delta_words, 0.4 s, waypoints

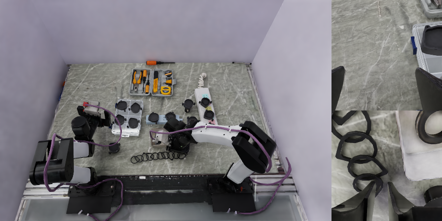R 84 937 345, -24 97 3, 15 0 99, 16. L -312 863 523, 13 18 98, 99 7 -14, 88. Camera 953, 1 85 52, 100 -1 0

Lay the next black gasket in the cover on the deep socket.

R right 1 down 1 away 2 tipaway 0 close 2 L right 0 tipaway 0
